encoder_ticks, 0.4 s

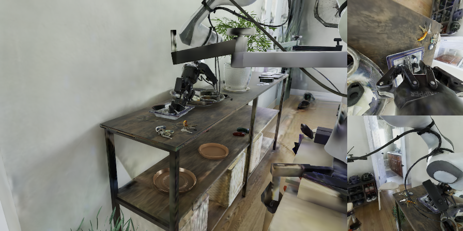R joints -29 37 15 -105 32 127 -39, 600 -41 49, -1 58 -81, 1 81 58, 50. Camera 68 758 322, 55 -77 -32, -82 -58 0
1724,2466,2216,849,2410,3491,1602,50

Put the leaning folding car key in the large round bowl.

1724,2460,2216,836,2415,3502,1591,9
